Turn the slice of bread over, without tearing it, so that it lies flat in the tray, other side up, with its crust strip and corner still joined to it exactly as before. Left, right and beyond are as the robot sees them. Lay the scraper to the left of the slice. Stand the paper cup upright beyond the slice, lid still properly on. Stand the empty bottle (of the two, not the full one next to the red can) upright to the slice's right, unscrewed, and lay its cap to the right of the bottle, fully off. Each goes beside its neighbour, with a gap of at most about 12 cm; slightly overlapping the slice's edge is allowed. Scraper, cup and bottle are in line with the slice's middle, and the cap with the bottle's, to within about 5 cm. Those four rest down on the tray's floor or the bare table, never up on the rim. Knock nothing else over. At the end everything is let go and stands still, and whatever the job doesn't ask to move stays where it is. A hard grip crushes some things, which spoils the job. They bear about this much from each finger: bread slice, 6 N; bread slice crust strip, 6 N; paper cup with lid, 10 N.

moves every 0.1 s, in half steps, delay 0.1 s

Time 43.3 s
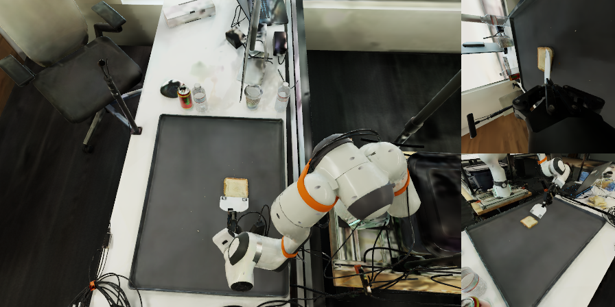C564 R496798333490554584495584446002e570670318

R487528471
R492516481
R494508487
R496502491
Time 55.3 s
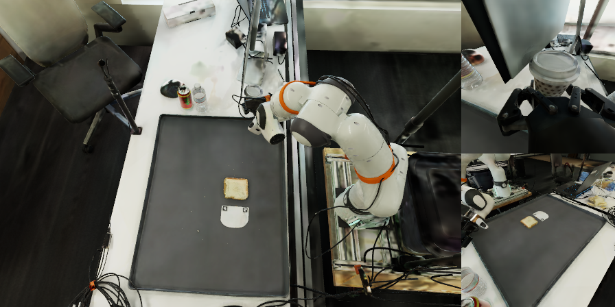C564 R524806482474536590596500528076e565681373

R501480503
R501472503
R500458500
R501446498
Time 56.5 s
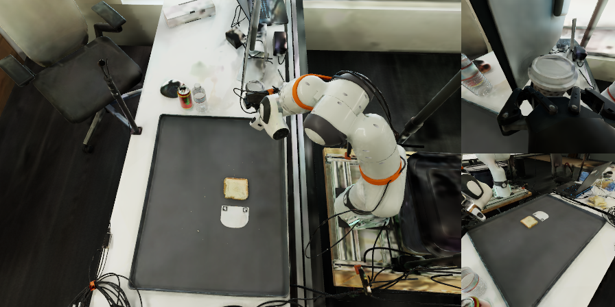C564 R526791477473537589596501528076e573669367

R535462411504504498500
R536466409507506497500
R533470406507508497500
R531472405507510497500
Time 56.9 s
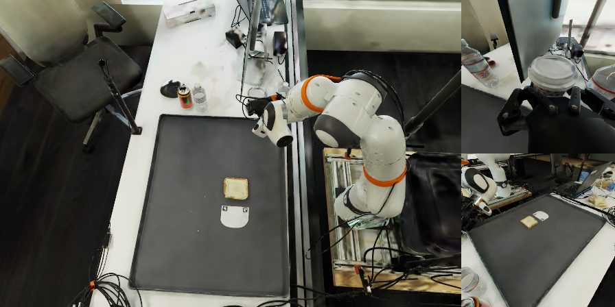C564 R528789465474538589596501527076e578664361

R516472403507512497500
R501472401507514497500
R478472393507518497500
R463472387507522497500
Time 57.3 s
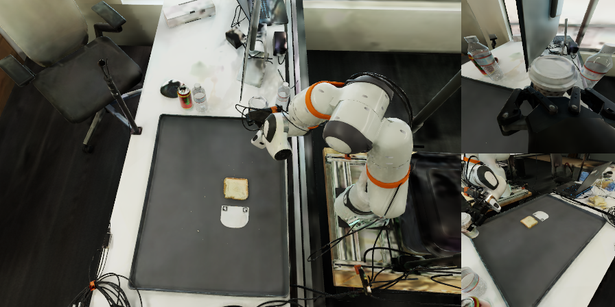C564 R527789450479538590598502522076e579661355

R450474381508526495500
R445476381506526494500
R442480386504528493500
R441482392504528493500
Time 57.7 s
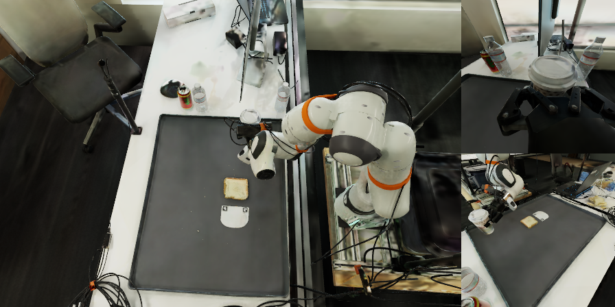C564 R516788431490537592599503510076e578661348

R440488399505528491500
R437496399505526491500
R437504406504522489500
R436510413504518489500
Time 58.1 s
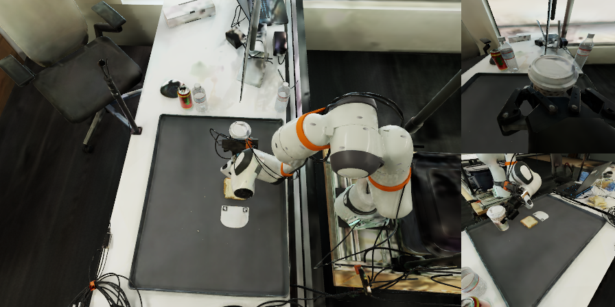C564 R504786413499537593600504499076e573664341

R434514416504512489500
R431516417503510490500
R428518415503508490500
R427518412503508490500
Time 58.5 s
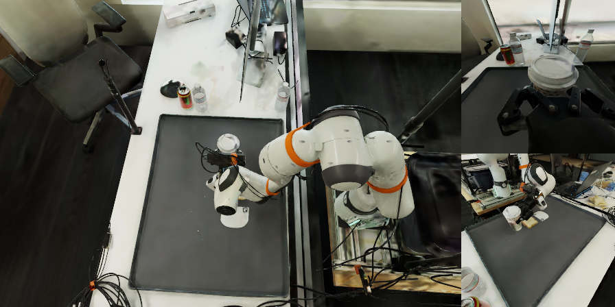C564 R492788399501537593600504497076e566670336

R425518411504508489500
R425518411504508489500
R427518412503508488500
R430518414502508489500
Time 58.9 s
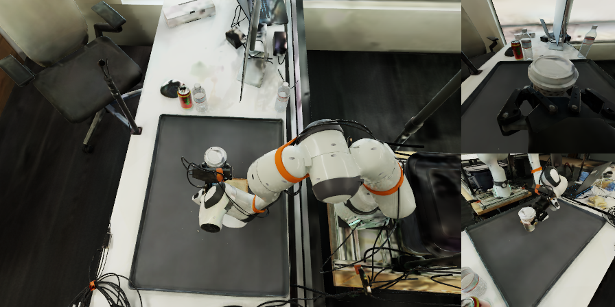C564 R479790385501536593600504497076e560678330

R437518423502510489500
R443516428502510489500
R458514445502510489500
R474512459500508488500
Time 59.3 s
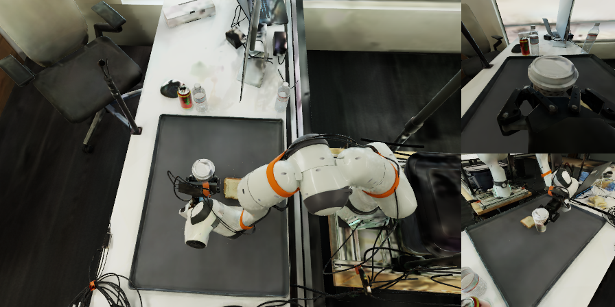C564 R467792374501536593600505497076e555686326

R493508477500508488500
R506504490500508488500
R515500498500510488500
R520498498500510488500
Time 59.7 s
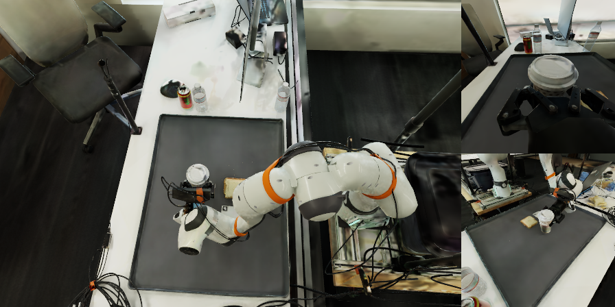C564 R464794371501536593600504497076e553691324

R520496498500508488500
R516498496499506490500
R511500497499504495500
R505500499
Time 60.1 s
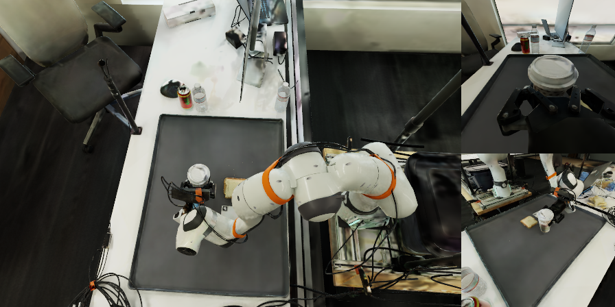C564 R466793371506535593600500494076e552691324

hold
hold
hold
hold
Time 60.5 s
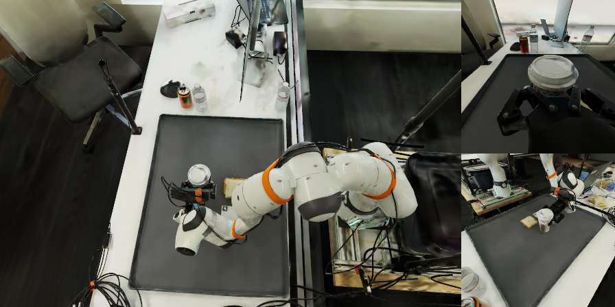C564 R467793371507536593600499493076e552691324

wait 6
R500502500
R500506500
R500512500
R500520500
R500528500
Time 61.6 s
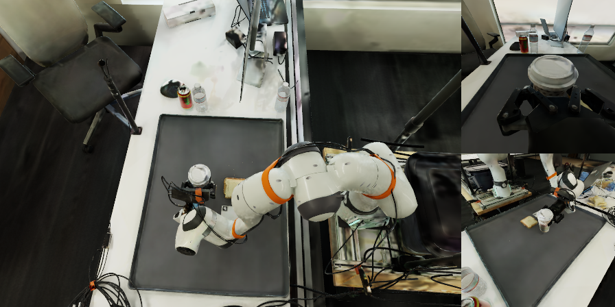C564 R467794371507536593600499493076e552692324

R497534501
R496536500
R496538500
R494538499
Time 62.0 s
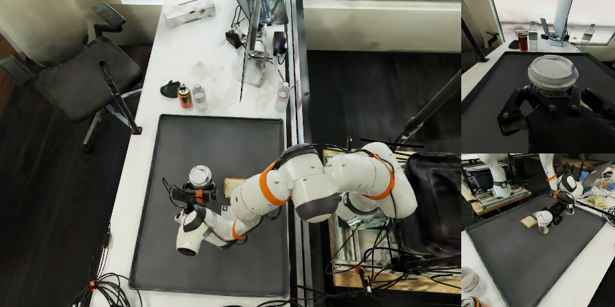C564 R468798371508535593600497493076e551695324

R494540499
R491536499
R491532499
R489524498499498506512
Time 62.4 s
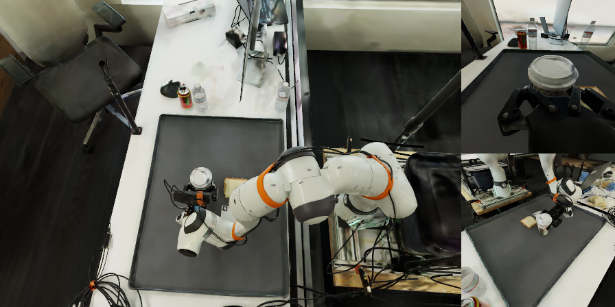C564 R468802371508535594600497492076e549697324

R489518498499498506512
R492514498497498505510
R493510496
R494510490
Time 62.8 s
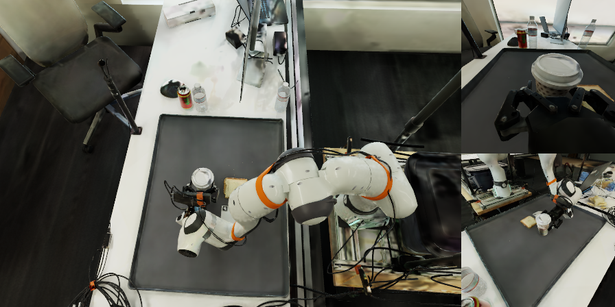C564 R468803371508534594600497492088e549699323

R497510482
R497510470
R499508460
R499506448
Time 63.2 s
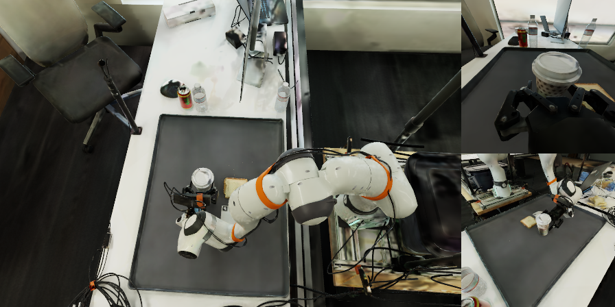C564 R467804368507536593600498493088e549699323

R498504441
R499498432
R499494427
R507474430500502504500
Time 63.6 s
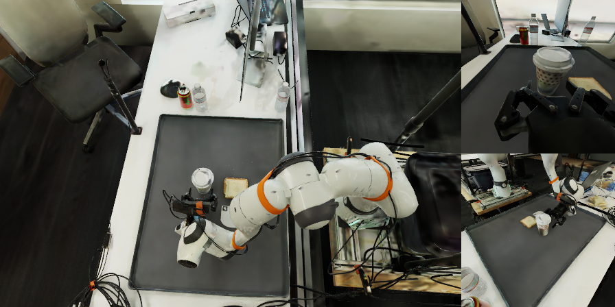C564 R467804359506537593600498494088e550699320

R514456434495504504500
R531422451486504503500
R547390468479506504500
R568362487473506502500
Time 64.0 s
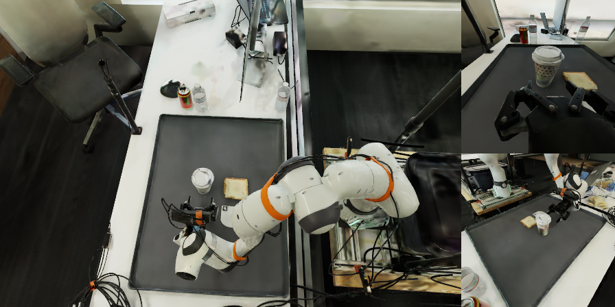C564 R468797349507541591600500492088e553693318

R586346500468504502500
R605358528465504505462
R616378548461504507462
R630416587457508509464
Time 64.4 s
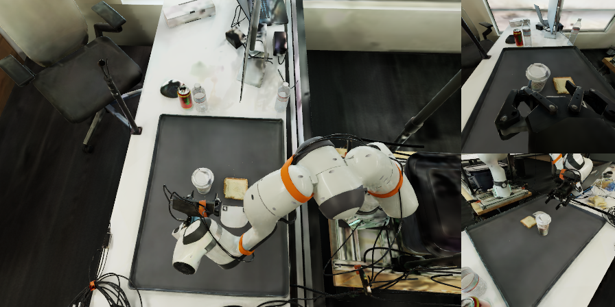C564 R476775350511554584599500487076e565674325

R640444616455510513474
R648468638454512514483
R652478647453512516493
R655482646452514518500
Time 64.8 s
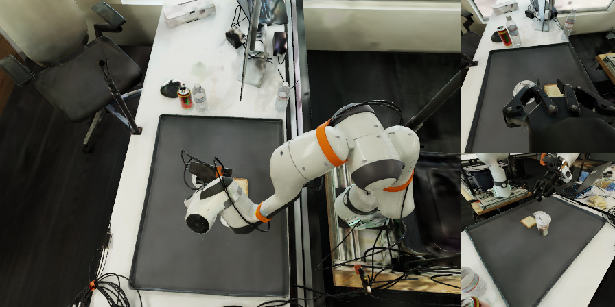C564 R492767370514570570598502478050e584657336

R653480638451514520500
R650480632453514521500
R644480626452514522500
R635482618454512522500
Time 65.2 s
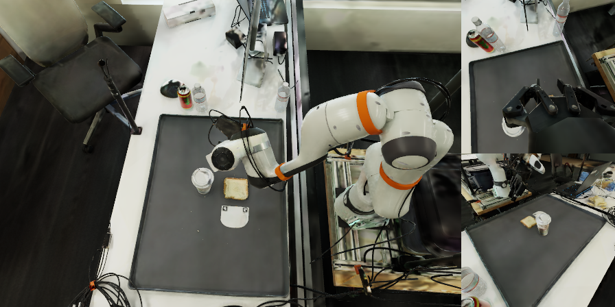C564 R512763395515585551594503467050e604649344

R626482613456512523500
R619484613456512523500
R615484615456514523500
R614484622456514523500
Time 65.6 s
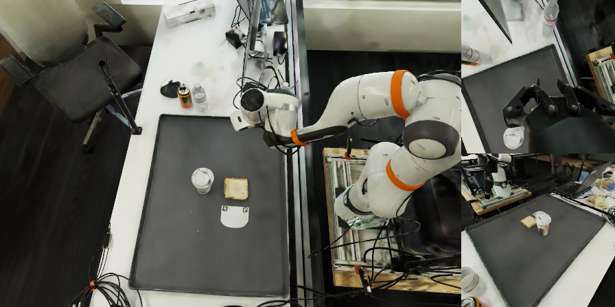C564 R531759417512595529590501457050e618647347

R611484627458514524500
R597486630463514522500
R586488633468512518500
R567498629475510511500
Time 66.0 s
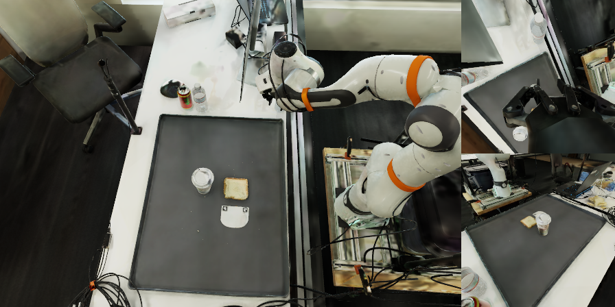C564 R549756437502600508586502449050e622647351

R549512629484506504500
R531524631491504499500
R523534633496504495500
R520536626497502493500
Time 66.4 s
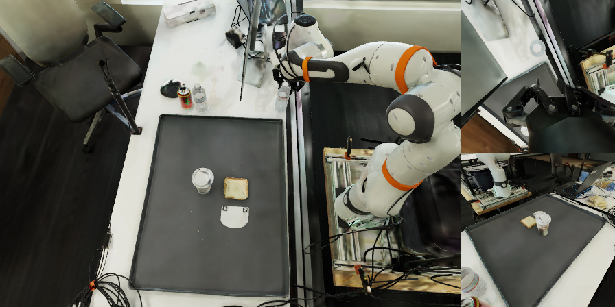C564 R556756455497600501584503445050e614649357

R521536617499502495500
R516528594
R513520571
R509512543
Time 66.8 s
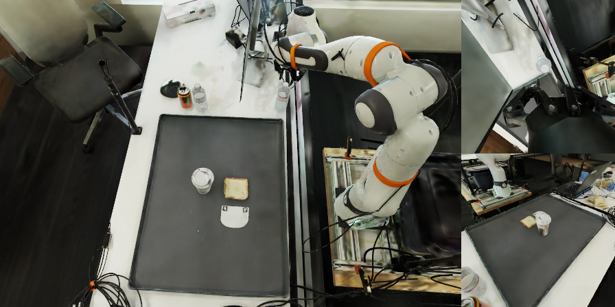C564 R559760469499600501583501445050e602653364

R506506525
R504502512
R505500508
R504502505
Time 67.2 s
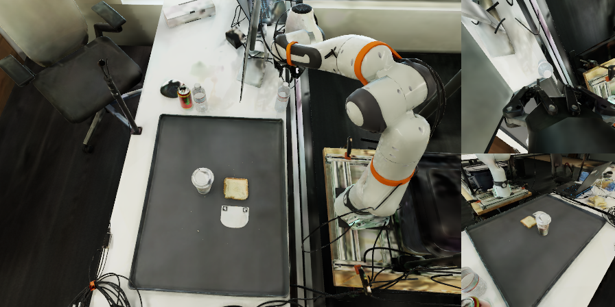C564 R559760472500600501583500445050e599654366

R507502504
R507504504
R505504503
hold
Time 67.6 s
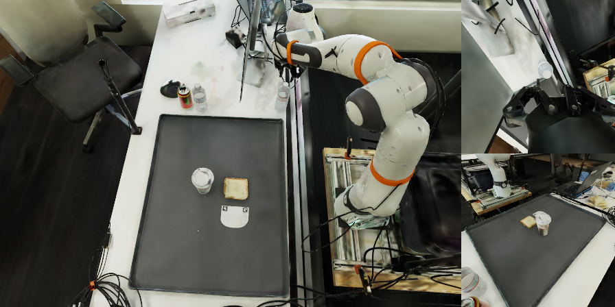C564 R560761472500600500583500445050e599655366

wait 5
R500504500
R500510500
R500522500
R503532499
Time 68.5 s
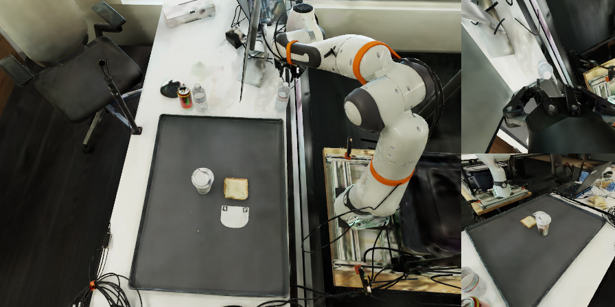C564 R560762472500600500583500445050e598655367

R503542502
R505548503
R504550505
R501550505
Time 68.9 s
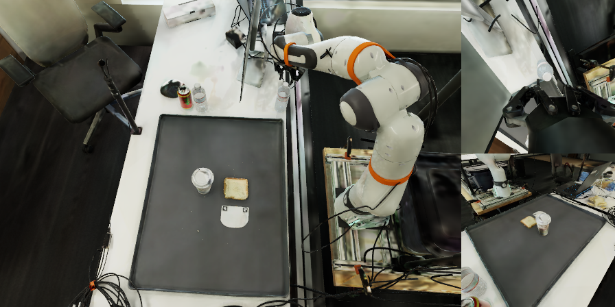C564 R560767472501600498583498445050e596656368

R500542504
R498536503
R498524503505500503465
R499516502505500503465
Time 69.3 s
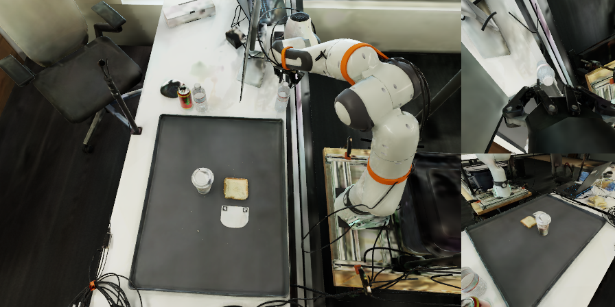C564 R560772472501600498583498445048e593658369

R497510501505500503467
R497508501505500503477
R497506501505500503487
R497506501505500503489
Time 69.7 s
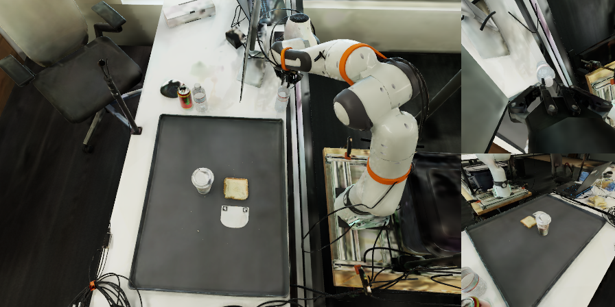C564 R560772473501600498583498445026e593658370

R498496499503500502489
R500486496503500502489
R500468496
R501452494
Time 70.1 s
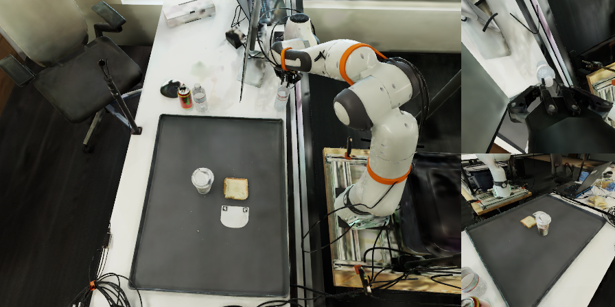C564 R560772473501600499583499445026e594658369

R501438494
R504430493
R506438490
R507448488
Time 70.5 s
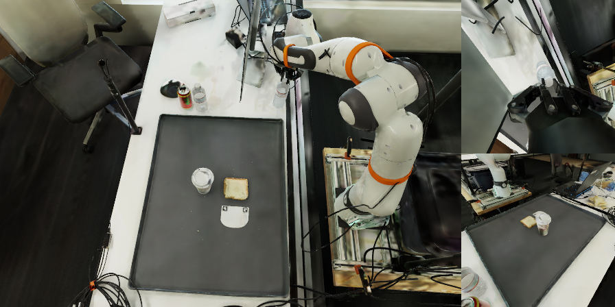C564 R559765474498600501584502446026e596656368

R510464487497504493490
R512476488497504493490
R511482490497504493490
R512484491497502493490
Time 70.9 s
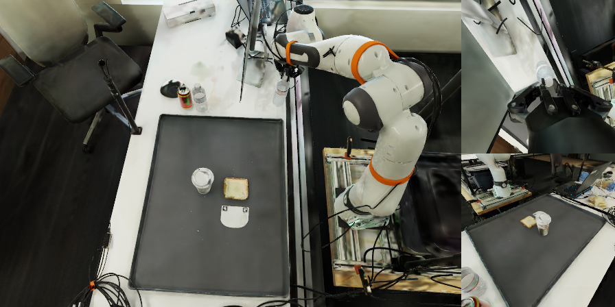C564 R559763474498600501584502446026e598655367

R511484493499502495490
R511484493499502495490
R509486493
R506488494
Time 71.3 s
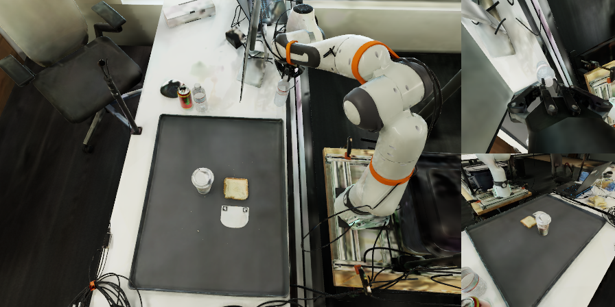C564 R560762473500600500584500445026e598655367

R503494495
hold
hold
R498504499
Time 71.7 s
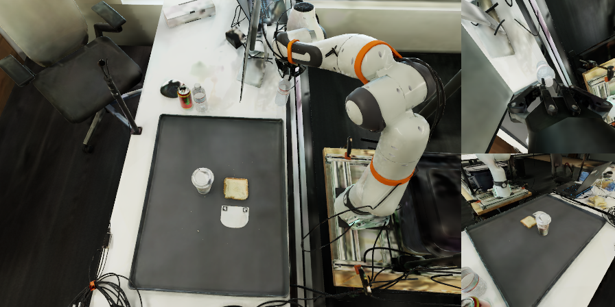C564 R560760473500600500583500445026e599655367

R498504499
R500504500
R500504500
R502504501
R500504500
R500504500
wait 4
R498502492500508500490
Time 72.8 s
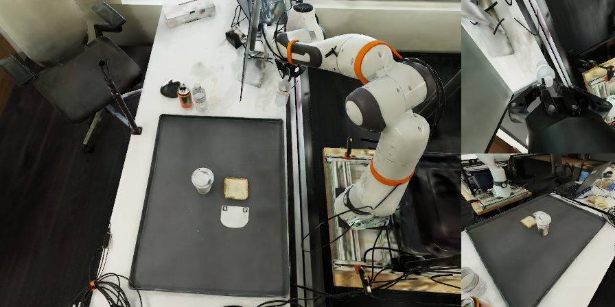C564 R560761472500600500583500445026e599655366

R494502483500514500490
R487500455500528500490
R481498430502540501490
R474494403503556502490
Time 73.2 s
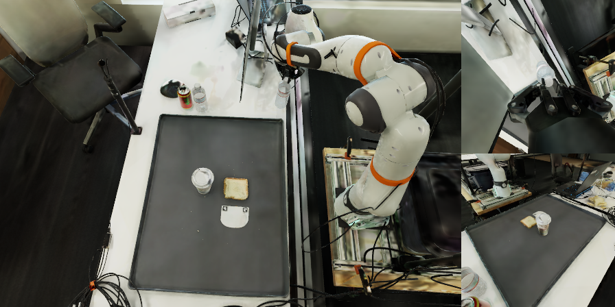C564 R559762468502600499576497435026e601653364

R469490384504566505490
R468488371503572507490
R465488367505576508490
R456490371505580508490
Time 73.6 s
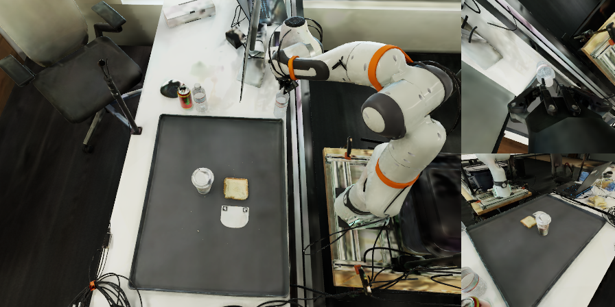C564 R554762452504600499547497412026e608650358

R446492377505582508490
R431494386505584508490
R422496397505586508490
R415498405506588506490
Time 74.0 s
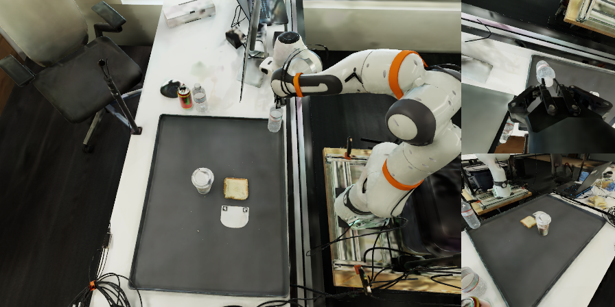C564 R544762433503600498505498400026e616648354

R412500413507590504490
R411502414505592503490
R410502416505592503490
R409504418505592503490
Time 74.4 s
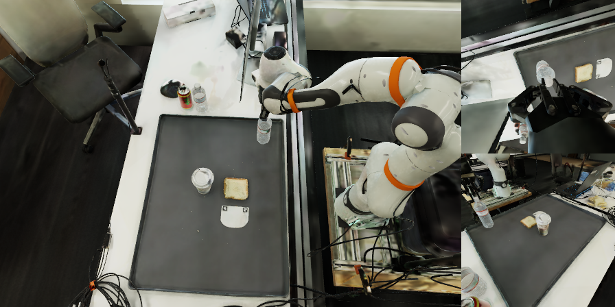C564 R530762418502600499459499409026e615647351

R408504420503592502490
R406508420503592502490
R403510421503592502490
R403514428501588503490
